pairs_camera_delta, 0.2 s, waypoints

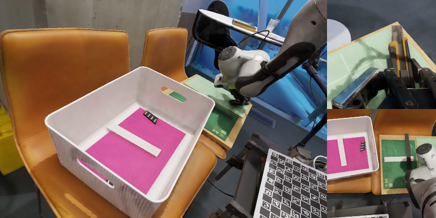R 403 -40 901, 47 49 73, 40 62 -68, 32. Camera 440, 27 -76 -60

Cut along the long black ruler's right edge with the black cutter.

position x=-14 y=-9 z=+8 rotation rx=+2.0 ry=+0.4 rz=-0.4 grip=-32
